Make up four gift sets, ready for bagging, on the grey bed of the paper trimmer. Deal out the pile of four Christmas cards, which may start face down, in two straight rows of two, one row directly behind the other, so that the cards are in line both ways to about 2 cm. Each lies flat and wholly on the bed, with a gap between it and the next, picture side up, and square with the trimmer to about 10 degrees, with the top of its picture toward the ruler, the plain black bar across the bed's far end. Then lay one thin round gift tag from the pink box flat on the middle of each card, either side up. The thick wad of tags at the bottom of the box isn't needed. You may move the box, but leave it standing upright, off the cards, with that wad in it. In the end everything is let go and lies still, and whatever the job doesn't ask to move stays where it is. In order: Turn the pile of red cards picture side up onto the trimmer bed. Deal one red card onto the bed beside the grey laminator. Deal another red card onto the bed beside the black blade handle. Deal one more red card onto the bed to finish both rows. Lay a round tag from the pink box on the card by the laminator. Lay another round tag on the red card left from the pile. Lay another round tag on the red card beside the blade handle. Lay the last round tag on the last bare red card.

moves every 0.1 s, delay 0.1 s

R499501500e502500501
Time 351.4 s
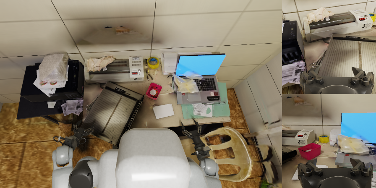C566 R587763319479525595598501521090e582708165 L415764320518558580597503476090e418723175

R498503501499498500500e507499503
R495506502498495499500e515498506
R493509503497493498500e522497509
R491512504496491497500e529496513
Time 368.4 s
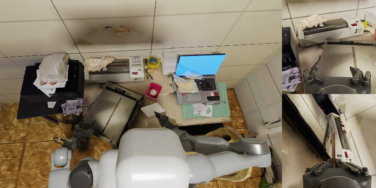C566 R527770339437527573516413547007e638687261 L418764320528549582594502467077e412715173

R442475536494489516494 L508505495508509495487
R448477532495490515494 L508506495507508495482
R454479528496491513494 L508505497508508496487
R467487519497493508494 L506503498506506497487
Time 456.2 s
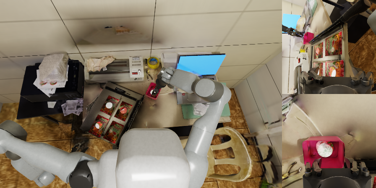C566 R534781383479597509455498411065e583645318 L417774284560551562478584451089e369654276

R510500507e492497502
R504500503e493497501
hold
R500498502
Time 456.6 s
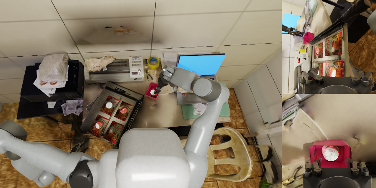C566 R538781385480598509454499411065e582645318 L417774284560551562478584451089e369654276

R501498502
R501498502
R501499501
hold
hold
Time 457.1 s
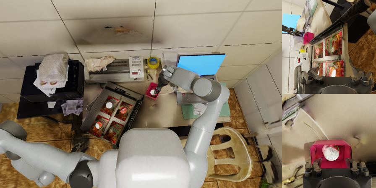C566 R538781385481598509454499411065e581645319 L417774284560551562478584451089e369654276

hold
R499509501500498500500
R498519501500496500500
R497530499499494500500
R497534498499493500500
R497531499499495499500
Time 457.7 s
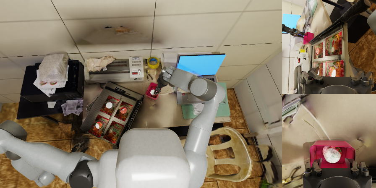C566 R537788386480598508460500408065e580650321 L417774284560551562478584451089e369654276

R497526498499496499500
R496519499
R497515499
R498509499
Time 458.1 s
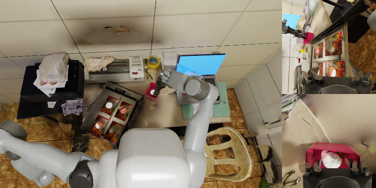C566 R536797386481598507465499406065e577656324 L417774284560551562478584451089e369654276

R498504499e504505500
R498502500e505503500
R498501500
hold
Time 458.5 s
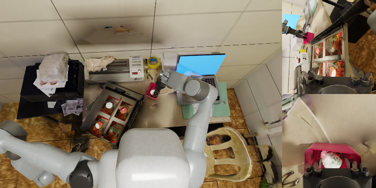C566 R536798387481598507465499406065e577658324 L417774284560551562478584451089e369654276

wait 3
R499501499
R499501500500500501495
R500501500500500501495
R500500500500500500494
R500500500500500500494
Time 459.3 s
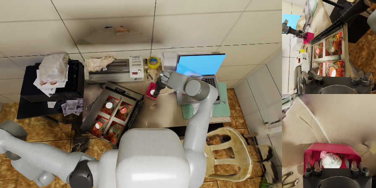C566 R536799386480598506465499406061e577659324 L417774284560551562478584451089e369654276

R499500500500500500494
R499500500500500500494
R499500500500500500494
R500500500500500500494
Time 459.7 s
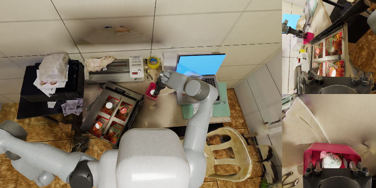C566 R536799386480598506465499406053e577659324 L417774284560551562478584451089e369654276

R500500500500500500494
R500500500500500500495
R500500500500500500495
R501494500500500500507
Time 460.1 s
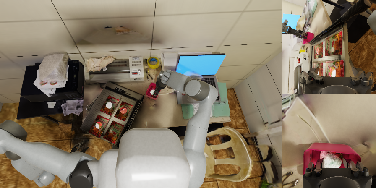C566 R536799386480598506465499406052e578658324 L417774284560551562478584451089e369654276

R502488499
R506475499
R509466499
R510461500
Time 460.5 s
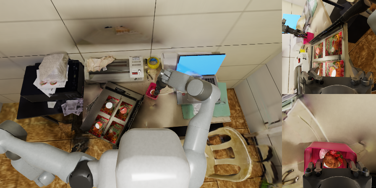C566 R536795385480598506465498406052e578655323 L417774284560551562478584451089e369654276

R510461500
R507476500
R504491502
R502500499
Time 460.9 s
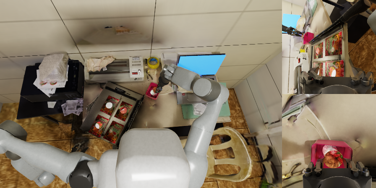C566 R539781385480598507465499406052e582646319 L417774284560551562478584451089e369654276

R502500499
R502500499
R502500499
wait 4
R492500492501499502500
R484500484501499503500
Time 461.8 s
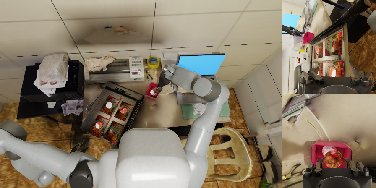C566 R539781385480598507465499406052e582645318 L417774284560551562478584451089e369654276

R470499470501498506500
R461498463502497508500
R456499456501497509500
R454499454501497509500e504493495
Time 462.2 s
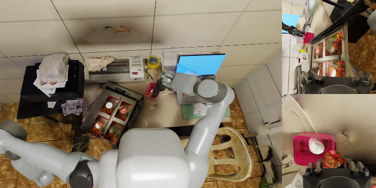C566 R527781373472596509468499405052e586643316 L417774284560551562478584451089e369654276

R454498454501496510500e501494497
R456499453501496509500
R456500454501496509500
R454499453501496509500
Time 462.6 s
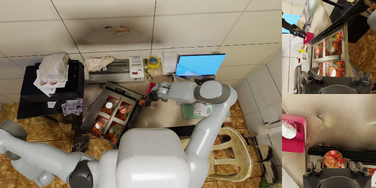C566 R509781357459591511472499404052e587642315 L417774284560551562478584451089e369654276

R455500452501497509500
R455500451501496509500
R456501450500496509500e486510510
R455501450500496509500e481512512
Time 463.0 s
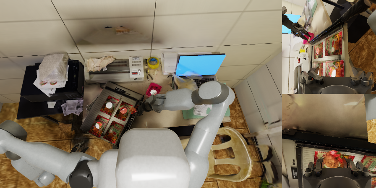C566 R490780340447584512476499403052e586646317 L417774284560551562478584451089e369654276

R456503450501496508500
R455502450501496508500
R457504450500495508500
R458505453500496508500
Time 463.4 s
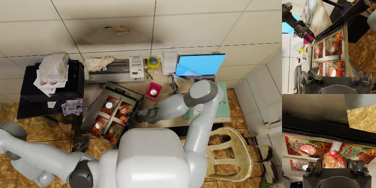C566 R472781323437577512481500402052e579652322 L417774284560551562478584451089e369654276

R465512460500497506500
R470518463499497504500e482543512
R479521474e490543508
R484520481
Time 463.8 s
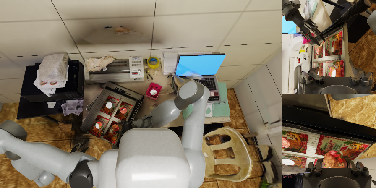C566 R459785310431572511484500401052e571665327 L417774284560551562478584451089e369654276

R491517491
R495515495e504526500
R499509499500500500514e508519499
R500503500499501500514
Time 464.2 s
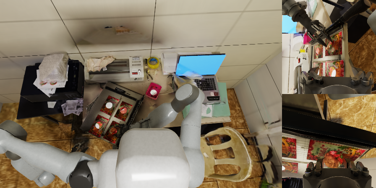C566 R456792306431572510485499401054e570675328 L417774284560551562478584451089e369654276

R499500500500501500510
hold
hold
hold
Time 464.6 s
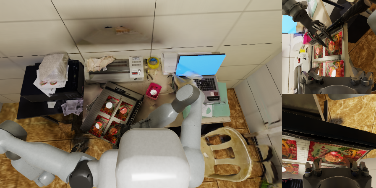C566 R456792307431572510484499401065e571676328 L417774284560551562478584451089e369654276

hold
hold
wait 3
R500494500
R500487500
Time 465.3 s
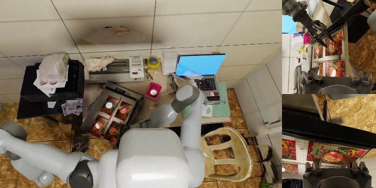C566 R456792306431572510484499401065e571676328 L417774284560551562478584451089e369654276

R506478505
R511473508e527484493
R522468514501501500500e538477488
R530464517500503501500
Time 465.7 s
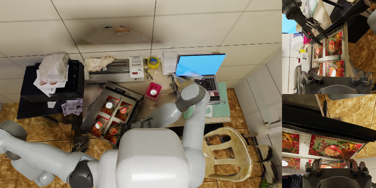C566 R459784306431572509485498401065e578671326 L417774284560551562478584451089e369654276

R541472524501506499506
R548481526501509498506
R552488527500510498509
R555492527500511498506
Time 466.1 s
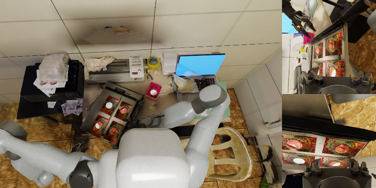C566 R475774313433573514477498403071e595660317 L417774284560551562478584451089e369654276

R556494529500512498508e543479464
R556493527499511499506e541479461
R556493528500511498508
R556493529501512498506
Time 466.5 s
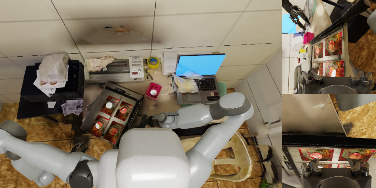C566 R497772322438575522464498407080e611653303 L417774284560551562478584451089e369654276

R548493524500510499507
R541493522500509499500
R531494518501506499500
R522496513501504500500
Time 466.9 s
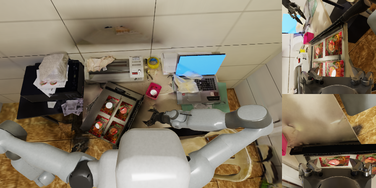C566 R514770329442577529453498412087e622650289 L417774284560551562478584451089e369654276

R512498508
R505499504e500496498
R502499502e498496501
hold
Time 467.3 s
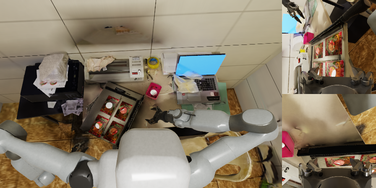C566 R519769332443576531450499413088e625649284 L417774284560551562478584451089e369654276

hold
hold
hold
hold
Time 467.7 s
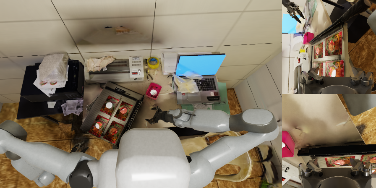C566 R519769332443576531450499413088e625649284 L417774284560551562478584451089e369654276

hold
hold
hold
hold
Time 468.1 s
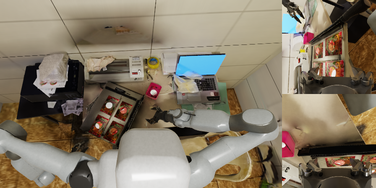C566 R519769332443576531450499413088e625649284 L417774284560551562478584451089e369654276

hold
hold
hold
hold
